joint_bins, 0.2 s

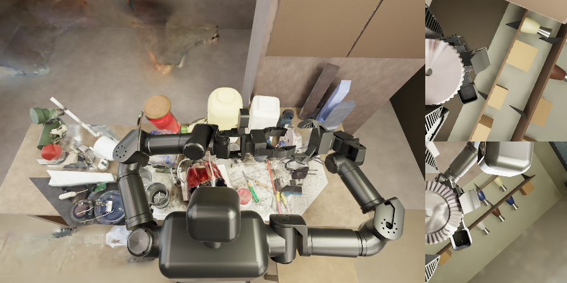R joints -38 -97 35 -112 -99 -58 77, 282 -260 559, -16 95 28, 63 -11 76, 94. L joints 79 160 109 -115 127 10 15, 289 -269 554, 3 -100 4, -92 -1 38, 82. Camera -88 2 1229, 49 0 -87, -1 -100 0

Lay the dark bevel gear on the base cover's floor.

128 128 128 128 128 128 128 255 137 105 139 111 132 137 127 183
